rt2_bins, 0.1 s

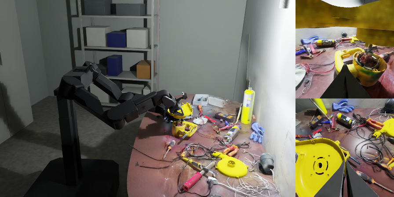R 801 -190 185, 65 21 -73, 14 -98 -16, 4. L 810 -36 77, 70 -71 -8, -71 -71 0, 0. Base. Camera 729 -1750 852, -8 94 -34, 100 9 0

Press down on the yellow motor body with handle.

0 128 128 127 128 128 128 255 128 127 127 128 128 128 255 128 128 128
